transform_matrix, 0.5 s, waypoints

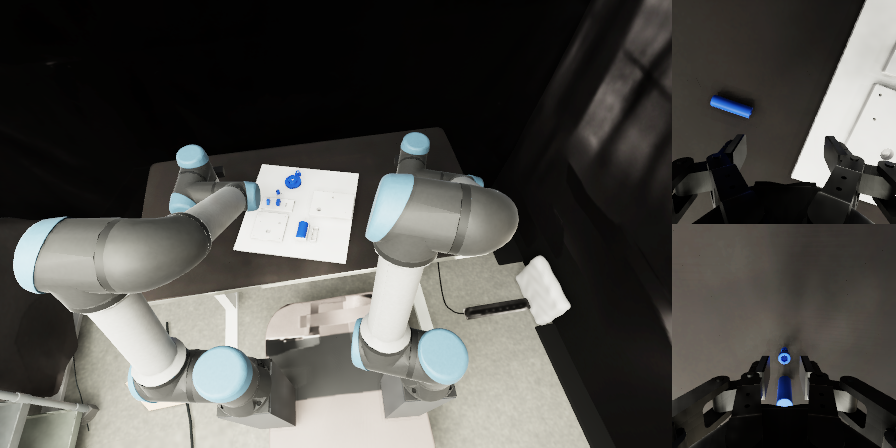R 528 -265 67, 0 0 -100, -22 -98 0, 28. L 517 336 88, 0 0 -100, 11 -99 0, 68. Camera -170 -14 1076, 53 -2 -85, -7 -100 -2
right matrix: 0.975 -0.222 0.005 0.528 -0.222 -0.975 0.001 -0.265 0.004 -0.002 -1.000 0.067; gripper: 0.028
left matrix: 0.994 0.114 0.000 0.517 0.114 -0.994 0.000 0.336 0.000 0.000 -1.000 0.088; gripper: 0.068

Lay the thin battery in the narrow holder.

right matrix: 0.975 -0.223 0.004 0.528 -0.223 -0.975 0.001 -0.265 0.003 -0.002 -1.000 0.067; gripper: 0.027
left matrix: 0.976 -0.218 0.000 0.528 -0.218 -0.976 0.000 0.406 0.000 0.000 -1.000 0.050; gripper: 0.058
